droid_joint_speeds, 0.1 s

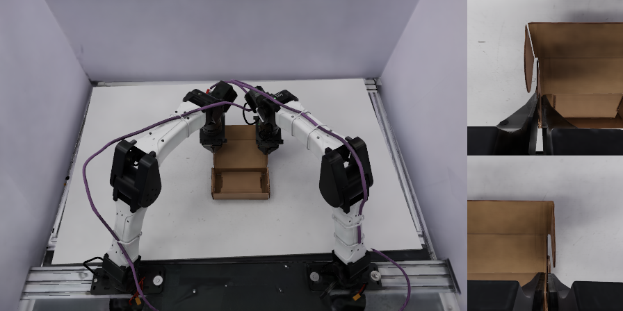R joints 30 117 104 -63 10 30, 370 -104 110, 28 -2 -96, -2 -100 2, 1. L joints -34 124 114 -66 -9 -33, 378 62 112, 29 0 -96, -1 -100 0, 1. Camera -176 -4 969, 52 0 -85, -2 -100 -1

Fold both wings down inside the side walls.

[0.17, -0.63, -0.90, 0.76, 0.40, 0.15, 1.00, -0.14, -0.50, -0.78, 0.68, -0.28, -0.04, 1.00]
